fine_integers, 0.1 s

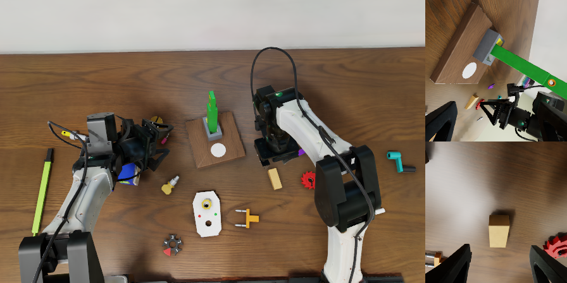R 334 -141 60, -24 -7 -97, 24 -97 1, 52. L 375 149 149, 47 -70 -54, 58 -22 79, 70. Camera 50 42 932, 38 -1 -93, -3 -100 0
33448,-14087,6021,30533,3742,-3848,5237,37525,14881,14914,19023,9827,1261,7033

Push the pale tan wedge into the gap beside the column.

33334,-14112,5770,30527,3680,-3918,5368,37513,14864,14904,19013,9829,1238,6980
